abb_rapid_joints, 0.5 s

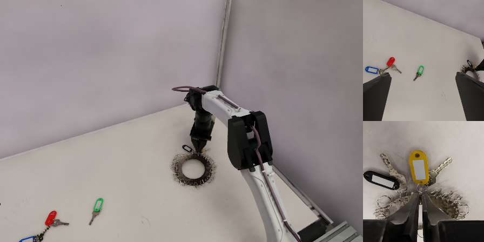R joints -4 146 133 -73 5 40, 484 -333 31, 8 -9 -99, -71 -71 1, 6. L joints -5 44 51 -16 6 -30, 293 246 323, 96 -19 -20, -6 -87 50, 86. Camera -33 0 714, 67 -33 -66, -44 -90 0
T_ROB_R: MoveAbsJ [-4.2,146.1,133.3,-72.9,5.2,39.8], vmax, fine, tool0;
T_ROB_R: g_MoveTo 6.2;
T_ROB_L: MoveAbsJ [-4.9,44.1,50.8,-15.8,5.9,-29.8], vmax, fine, tool0;
T_ROB_L: g_MoveTo 86.2;

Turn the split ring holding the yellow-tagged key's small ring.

T_ROB_R: MoveAbsJ [-3.4,146.5,134.8,-73.6,5.2,36.5], vmax, fine, tool0;
T_ROB_R: g_MoveTo 0.0;
